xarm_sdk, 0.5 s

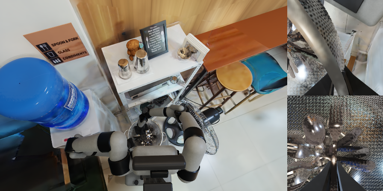R 164 50 -532, -50 -11 -86, -22 97 1, 8. L 115 140 -545, 30 -28 -91, -36 85 -38, 12. Camera 36 56 680, 36 -2 -93, -3 -100 1
right.set_servo_cartesian([164.0, 49.5, -531.6, 179.4, -31.0, -166.9])
right.set_gripper_position(78)
left.set_servo_cartesian([114.9, 140.4, -544.6, -157.5, 8.8, -153.3])
left.set_gripper_position(109)

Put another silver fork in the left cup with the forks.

right.set_servo_cartesian([177.5, 54.5, -477.4, 178.4, -23.4, -169.2])
right.set_gripper_position(0)
left.set_servo_cartesian([114.7, 140.5, -544.7, -157.5, 8.8, -153.3])
left.set_gripper_position(0)
